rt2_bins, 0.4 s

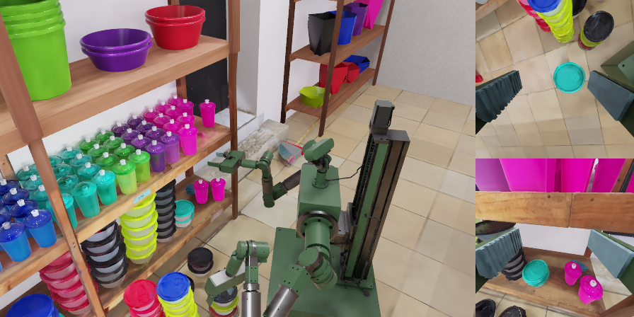R 616 -299 446, 96 -26 -15, -26 -97 1, 86. L 416 469 385, 28 -2 -96, -66 -73 -18, 86. Base. Head -33 28. Camera 211 1239 1535, 15 -81 -56, -98 -18 0

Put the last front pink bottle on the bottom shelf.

0 143 156 200 129 128 153 0 128 128 128 128 128 128 0 128 128 128 128 128
